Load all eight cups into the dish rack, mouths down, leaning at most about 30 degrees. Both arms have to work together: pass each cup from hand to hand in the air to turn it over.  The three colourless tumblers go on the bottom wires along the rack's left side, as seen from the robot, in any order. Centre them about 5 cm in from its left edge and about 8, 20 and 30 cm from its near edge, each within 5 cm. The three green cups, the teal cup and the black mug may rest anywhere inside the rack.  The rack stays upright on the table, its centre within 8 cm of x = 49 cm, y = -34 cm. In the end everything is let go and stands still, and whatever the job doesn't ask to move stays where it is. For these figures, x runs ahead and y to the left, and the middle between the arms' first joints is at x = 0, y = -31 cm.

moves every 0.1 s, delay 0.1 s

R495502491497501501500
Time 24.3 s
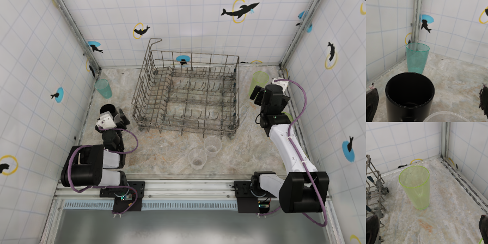C561 R590684384532542585592509461096 L404703376468504595593484533096

R490504482493501502500
R478511460486501503500
R469513441481501504500
R462509430481501504500
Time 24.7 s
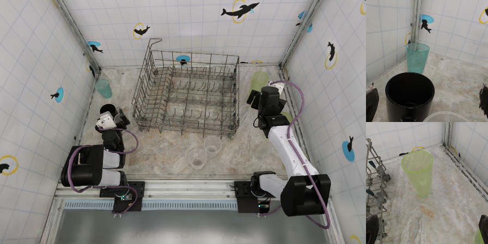C561 R584688378528551581593508464096 L404703376468504595593484533096

R462508427481502503500
R461510429481503503500
R462511432482503502500
R463509436484503503500
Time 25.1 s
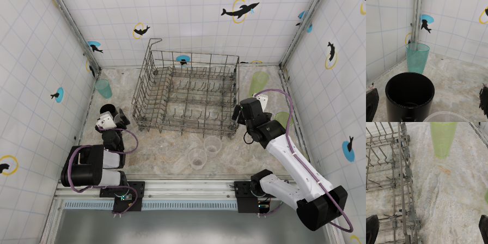C561 R564689359515566573596508473096 L404703376468504595593484533096

R464508441486503503500
R460515445485504503500
R456521449483505503500
R453529460483507501500
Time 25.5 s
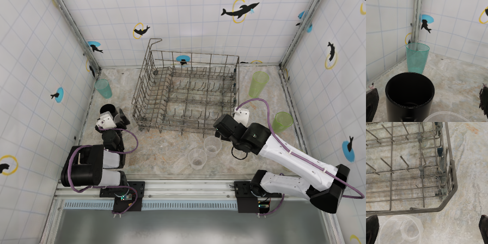C561 R543693341503579562598511481096 L404703376468504595593484533096

R450534470484507500500
R466528483489505496500
R481518492495502494500
R494504498499501496500
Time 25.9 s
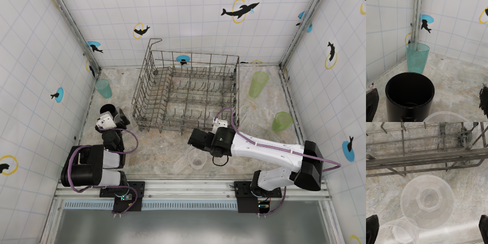C561 R528704332507587548598504479096 L404703376468504595593484533096

R498497500
R500496500
R501496500
R501497500
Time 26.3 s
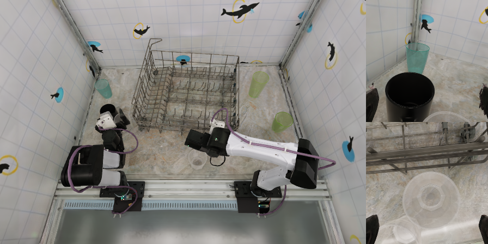C561 R526705332508588548598503478096 L404703376468504595593484533096

R501497500
R502498499
R504499499
R505499499501501497500
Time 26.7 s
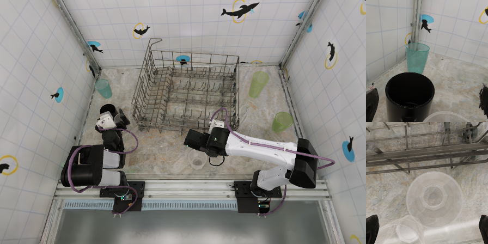C561 R525704332507588548597504478096 L404703376468504595593484533096

R505499500501501497500
R505499501
R504499502
R503499502
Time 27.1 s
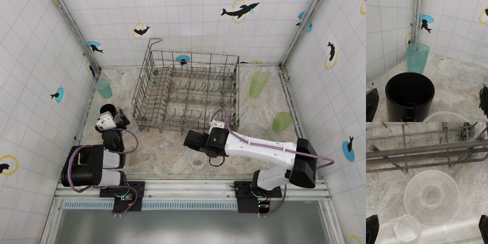C561 R526704332509588547597503478096 L404703376468504595593484533096

R502499502
hold
hold
hold
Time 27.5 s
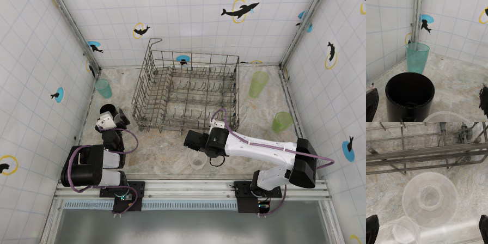C561 R526704332510587548597502477096 L404703376468504595593484533096

hold
R501504504500499500500
R501508507499498500500
R499515515500497501500
R497522521501497503500
R496529519501498504500
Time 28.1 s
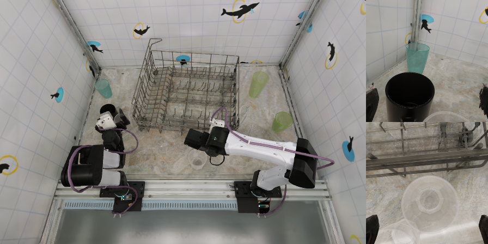C561 R527706334510587549598501478096 L404703376468504595593484533096

R494532515501499505500
R493531509501499504500
R495529505500499503500
R495525503
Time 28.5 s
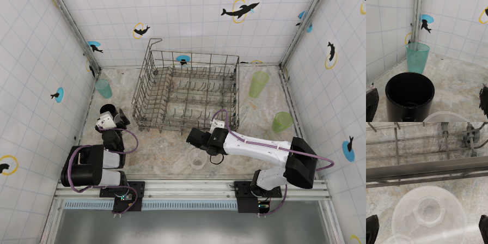C561 R528714338510586549597502477096 L404703376468504595593484533096

R496522503
R498517502499500502500
R500513501499500500500
R501510500
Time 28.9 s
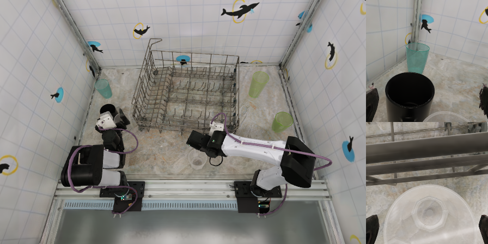C561 R528718338510586550597502478096 L404703376468504595593484533096

R501508500
R501508500
R501508500
R501508500
R501508500
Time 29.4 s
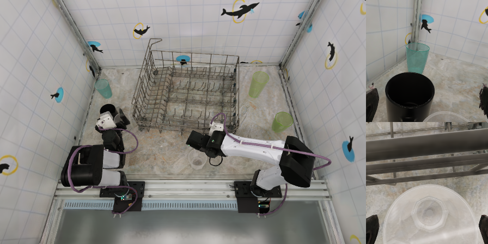C561 R528719338510586549597502478096 L404703376468504595593484533096

R500506501
R499503501
R498502501
hold
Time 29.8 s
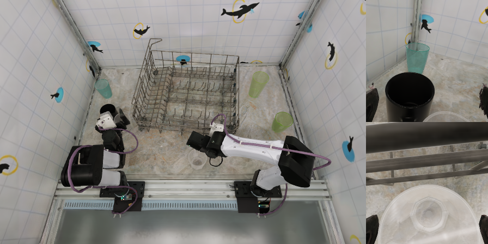C561 R528720338510586550597502477096 L404703376468504595593484533096

hold
hold
hold
hold
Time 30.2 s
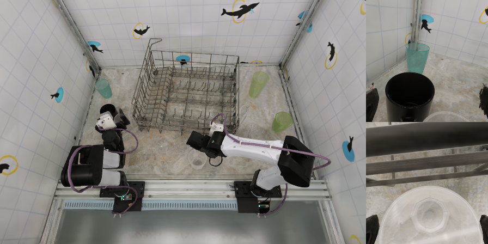C561 R528720338510586550597502477096 L404703376468504595593484533096

R500501499499499500460
R500501499499499500460
R500501499499500501460
R500500499499500501460
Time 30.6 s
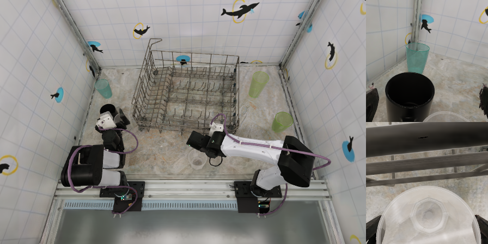C561 R528720338510586550597502478083 L404703376468504595593484533096

R500500499499500501460
R501495498 L500499501
R501489497 L500499503498500500500
R504483494499501500490 L500499503497500500500
R507478492498501499490 L500496503496500500500
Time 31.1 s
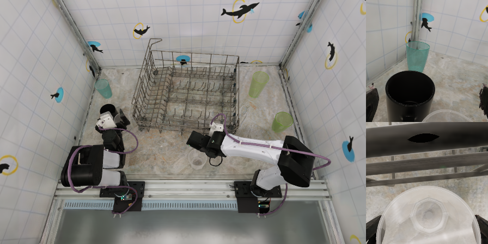C561 R528720338510586549598502478083 L404704376468506594593485533096

R509471490 L500489503
R507465491500501500490 L500487504
R506460491 L501488503498502499500
R508460491503501502490 L502489504498503498500
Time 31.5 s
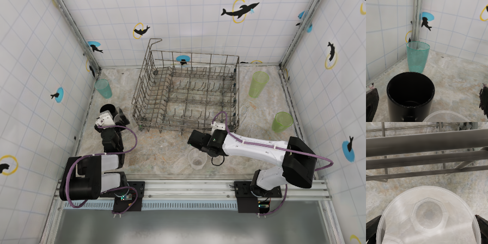C561 R531716336513588546597498478083 L404702376468508594593485533096

R514459484502500502490 L503486503499503497500
R519457478501500503490 L504486503499504497500
R528444471500498510490 L504487503498505496500
R535434466499497517490 L504486502498506495500
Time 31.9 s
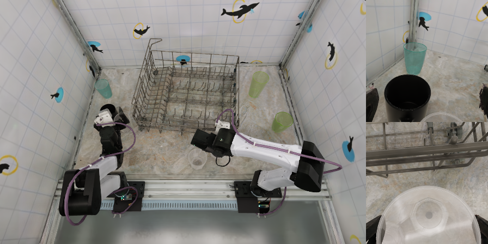C561 R534707332510588546598500478083 L405699375470509595594485531096

R507419482499491537490 L506485502497508493500
R476410499499484553490 L510485501495510492500
R468422518500487551490 L518483498493515487500
R467434526503488546490 L525482495491520483500
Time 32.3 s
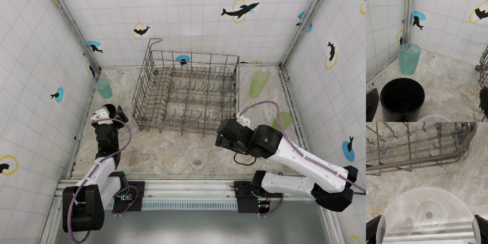C561 R538686329478586546592534479083 L406694375477512597595480525096

R468450532503489542490 L534473491490524477500
R469456538504491543490 L543468489490528474500
R468441556511492551490 L550460490488524469500
R468429570518493558490 L552457491486518466500
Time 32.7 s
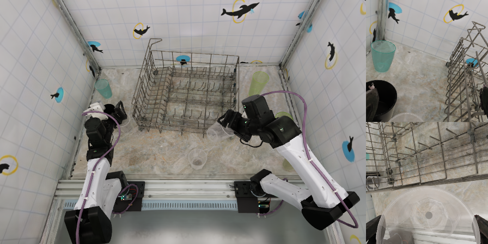C561 R536678341450574545572564473083 L414683374499519598593463508096

R471425575522498555490 L557451497488512465500
R474427573524502550490 L561448502491508466500
R471428560523502545490 L574450505493512462500
R470427551522501543490 L582451507494516459500
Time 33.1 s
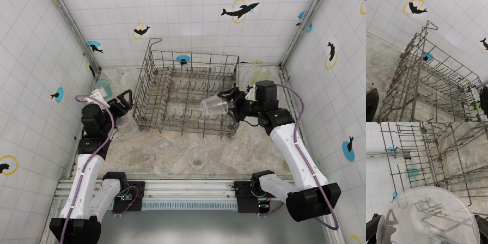C561 R531672365429544556535590473083 L436663373526520594576435493096

R473431543520501539490 L589461504493521455500
R476435537519502535490 L592465503493524453500
R481448524515500525490 L590469502494524451500
R483461513512498517490 L590469500495524450500
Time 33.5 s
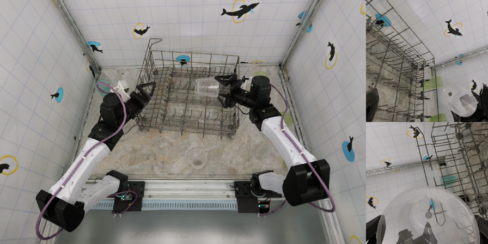C561 R524666381425518563504597477083 L466659374554518582544410491096

R488470503510498509490 L580466498498522454500
R491477497508497504490 L570467498498520458500
R491477495508497503490 L547481500498513474500
R492477495508497503490 L531495501497507488500
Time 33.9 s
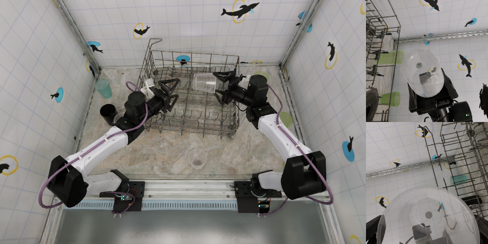C561 R522665384424513564498598478083 L493659375574503568506400498096

R492477495508497503490 L514493499500504494500
R492477495508497503490 L508489499502502496500
R492477495508497503490 L504485500504502496500
R492477495508497503490 L504485499504501496500
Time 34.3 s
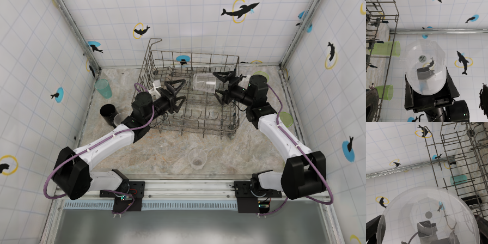C561 R522665384424513563498598478083 L497661375576503565502400502096

R494477496508498503490 L504485499504501496500
R496478497507499503490 L504485499504502496500
R498481498506499503490 L504487500504501497500
R499484498505499502490 L503489500503501498500
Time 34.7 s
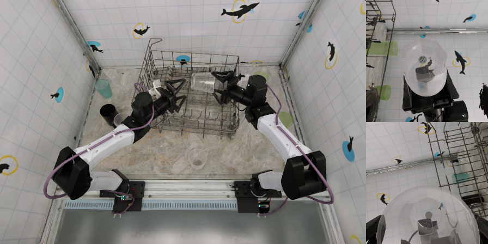C561 R521663383423510563497598481083 L498660375576501565500400501096

R500487499504500501490 L502491499502501499500
R500489498 L501494499
R500491498 L501497499
R500493498
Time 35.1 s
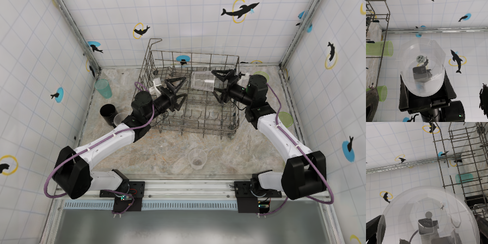C561 R520661383422507563496599484083 L498658375576498564498400499096

R500497499
hold
R500502500
R500502500
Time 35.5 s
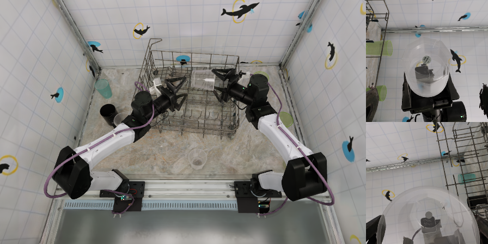C561 R520659383422506563496599485083 L499657375577498564498400499096

R500502500
R500502500
R500502500
R501502500
R501502500 L500502500
R501502500
R501502500
R501502500
R500502500
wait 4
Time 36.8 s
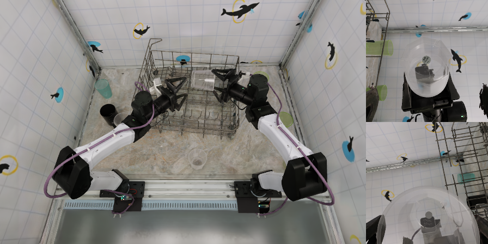C561 R520659383422507563496599485083 L499657375577498564498400499096

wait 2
R496500498500498500490 L499502501501500499500
R491500495500497500490 L498503501501501499500
R482500489500494500490 L497504502
R474500484500491500490 L496504503
R471500481500490500490 L497503503
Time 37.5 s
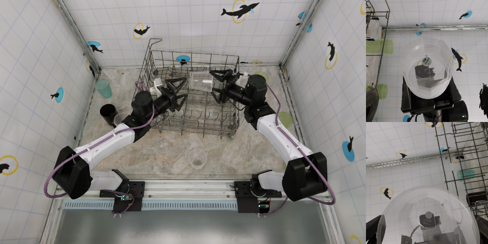C561 R517660381420507560497599484083 L499658375578498563499400499096

R471500480500490500490 L496503504501499500500
R479500485500493500490 L495504505
R486500490500495500490 L495503505
R494500495 L495504506
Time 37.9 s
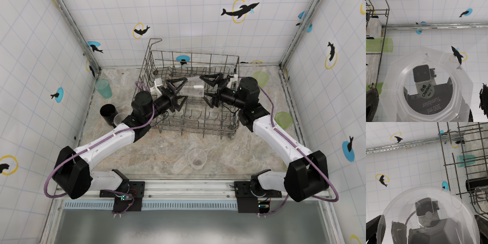C561 R509660375415507552498599484083 L499658374578498562499400499096

R497500498 L495503505
R498500499 L496503505
L498504503
L499504501
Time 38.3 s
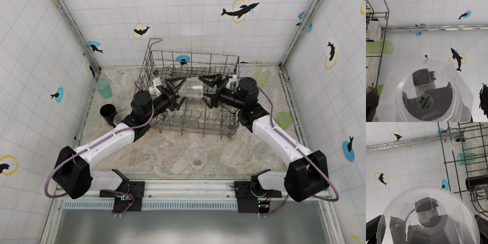C561 R508660374414507551498599484083 L498657375578498563499400498096

L499505500
L499504500
L500502500
hold
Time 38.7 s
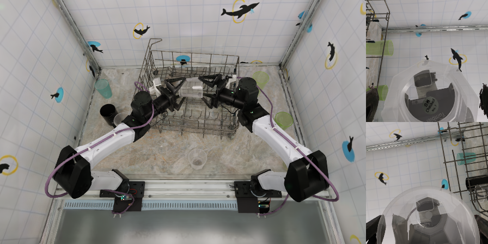C561 R508660374414507551498599484083 L498658376577498563499400498096

hold
L500501500499500500460
L500501500499500500460
L500501500499500500460
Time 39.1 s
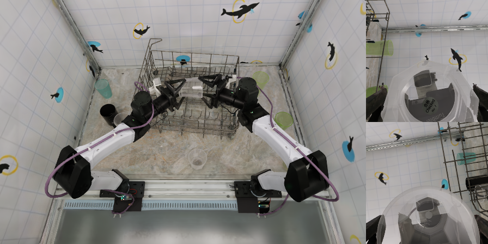C561 R508660374414507551498599484083 L498658376577498563499400498074

L500501500499500500460
L500501500499500500460
L500501500499500500460
R500500500500500500514
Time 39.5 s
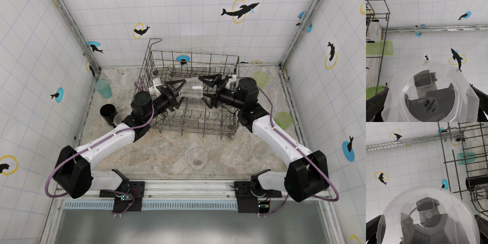C561 R508660374414507551498599484083 L498658376577498563499400498071

R500501500500500500514
R500500500500500500513
R500503500
R500504499
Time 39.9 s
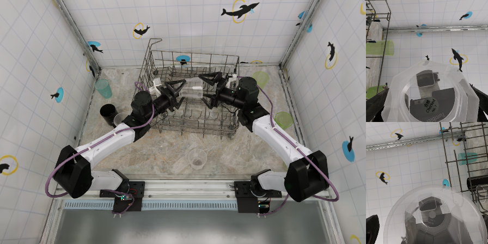C561 R508659374414506551498599485095 L498659376577498563499400498071

R500504499
R505509497498498499500
R509513493497497498500
R520506491498495499500 L500496501501499500490
R530500490500493499500 L500494502
R540511480504487490500 L497502508502498508490
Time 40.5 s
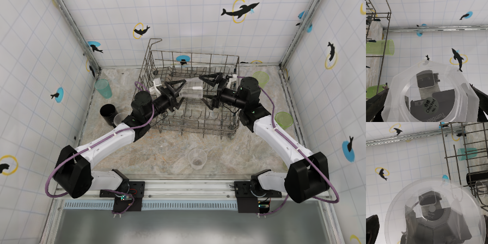C561 R509658372412506547498599484096 L498659376578498563498400499071

R543523468508481481500 L494510514502496515490
R530536461511481472500 L483519527504494533490
R516545459512482467500 L475522537506493547490
R507552456513481463500 L465518547509492556490
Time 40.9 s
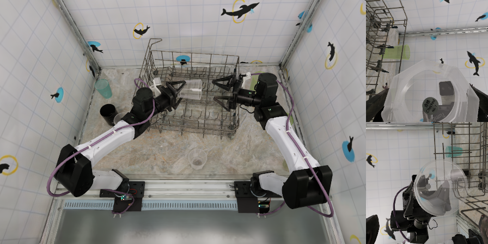C561 R523661367409517539517599497096 L495665381574513566517401501071

R505555454513480460500 L459519549509492562490
R503556449516476456500 L455519553508490563490
R504558447518474452500 L452516554508489564490
R505559449518473450500 L451510556512489563490
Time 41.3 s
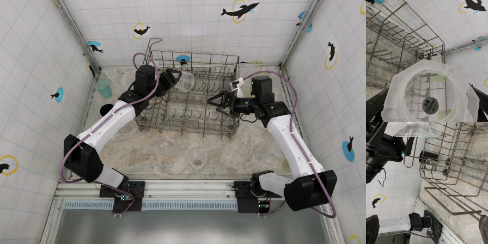C561 R522671355413542525547585521096 L485668398554541573564423496071

R507557454518473449500 L450505558515488562490
R507554459519473450500 L448510551506489562490
R508552463519474451500 L448513544496488561490
R509559465518473451500 L454513530487488553490
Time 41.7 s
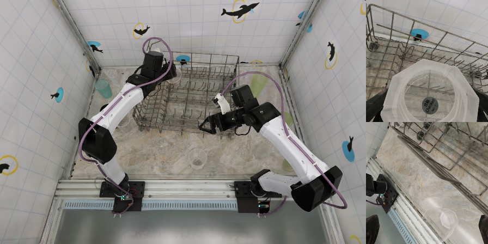C561 R519683341431571513565552556096 L474672416519555581595469498071

R511566467517474450500 L460516515480488545490
R509564471517475454500 L467517507480489535490
R509561473516477457500 L473518504482490528490
R509547479510483468500 L476523501485492523490
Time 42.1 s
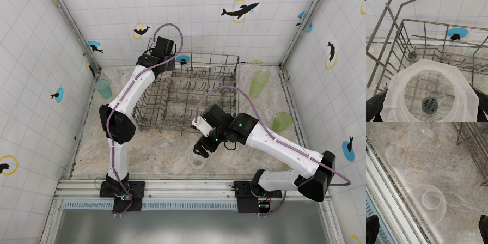C561 R513695329457590510553516583096 L467674427491566574600505508071

R508535484505488477500 L479525501488493520490
R512524491501495484500 L485527507495494513490
R513517494498498489500 L491525516502496507490
R515515496498500490500 L492521514504497504490
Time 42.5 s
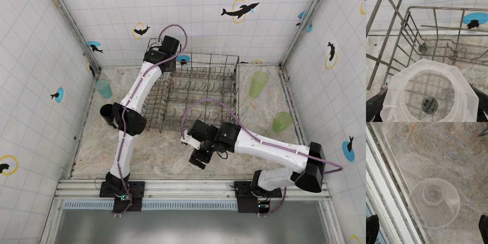C561 R510700323467594511541504591096 L465683430480572567598518511071

R515515498498501490500 L492510514507498501490
R515515498498501490500 L491493511511499500490
R515515498498501490500 L490485509512499499490
R515515498498501490500 L489479506512499499490
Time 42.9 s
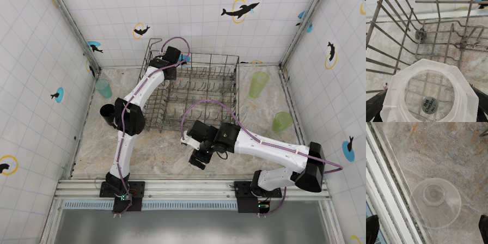C561 R510700323467594511541504591096 L463700431476575562597522510071

R515515498498501490500 L490476507511499499490
R515514498498501490500 L489476503508499500490
R513511499499501492500 L489477500506498502490
R510508500500500495500 L490477498505499502490
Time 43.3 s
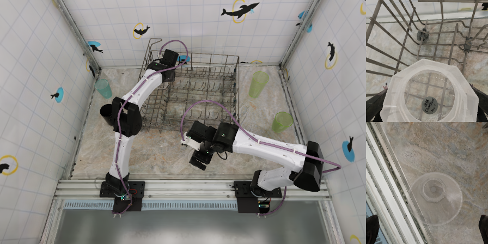C561 R511702322472596509541504591096 L462701432477573564597521511071

R507505500500500497500 L491477498504499502490
R504503501 L492477498504499502490
L492477498504498502490
L492477498504498502490
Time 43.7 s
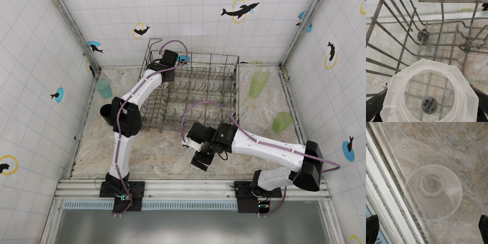C561 R513704322476597509542502591096 L461701432477573565597521511071

L492477498504498502490
L492478498504499502490
L493480498504499502490
L494486498503499502490
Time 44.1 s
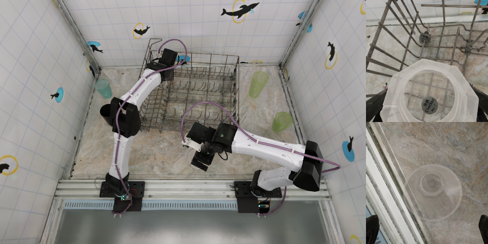C561 R513704322476597509541502591096 L461698432477571566597521512071

L497497499
L499507500
L500510500
L501510500
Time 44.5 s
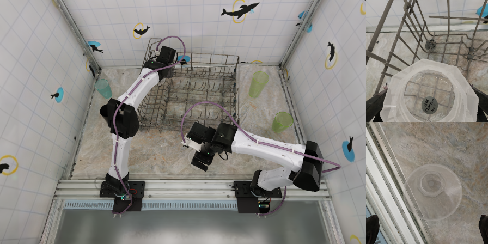C561 R513704322476597509541502591096 L459693432475569568597521514071

L501509500
L501507501
L502505501
L502503502
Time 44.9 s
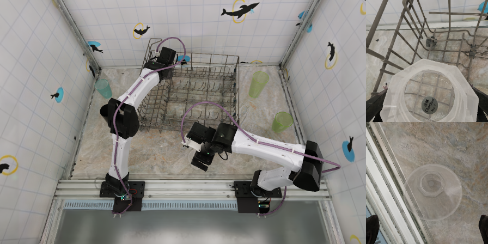C561 R513704322476597509541502591096 L459695431475569567597522513071

L502503502
L502503502
L502503502
L502503502
L502503502
L502503502
L502503502
L502503502
L502502502
L501501501
L501499501
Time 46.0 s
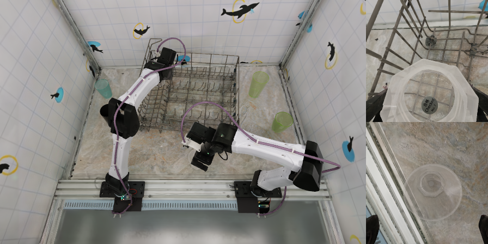C561 R513704322476597509541502591096 L459696431474570567596523513071

L501497501
L501498501
L501498500
L501498500
R496505502 L498500501
R493510505 L496502502
R487517509501499502500 L493504503
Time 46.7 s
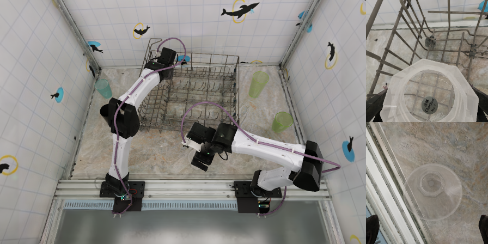C561 R514704322476597508541502591096 L459696432475569567597522513071

R480522513502499504500 L490506504500501500490
R479526513502500504500 L489512504500501500490
R481527511502500505500 L489517502500500499490
R485524509502500505500 L493517500
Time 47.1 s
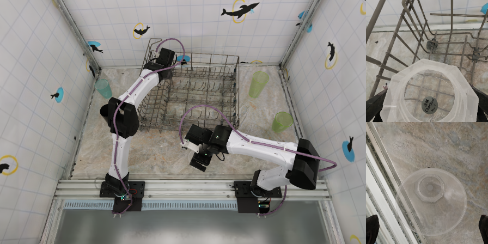C561 R512712323477597508541502591096 L457698433474568568596523514071

R488521507502501504500 L497514500
R489517507502501504500 L499509500
R489516506501500503500 L499507499501501498490
R491512505 L498507498
